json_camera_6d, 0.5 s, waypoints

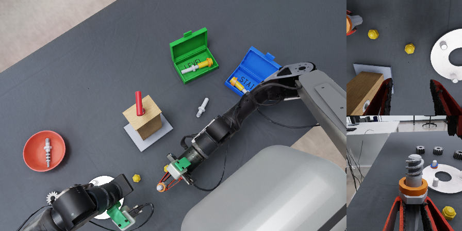R -25 204 763, -72 70 6, -66 -70 26, 13. L -144 201 716, 17 12 98, -81 58 7, 43. Camera 919, 0 -28 -96
{"right": {"position": [-0.025, 0.204, 0.763], "rotation": [-0.220, -0.147, -0.964, -0.662, -0.704, 0.259], "gripper": 0.013}, "left": {"position": [-0.144, 0.201, 0.716], "rotation": [0.560, 0.804, -0.200, -0.809, 0.583, 0.072], "gripper": 0.043}}

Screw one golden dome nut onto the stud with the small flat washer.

{"right": {"position": [-0.019, 0.145, 0.781], "rotation": [-0.217, -0.089, -0.972, -0.611, -0.764, 0.206], "gripper": 0.000}, "left": {"position": [-0.130, 0.195, 0.819], "rotation": [0.380, 0.891, -0.249, -0.925, 0.371, -0.082], "gripper": 0.037}}
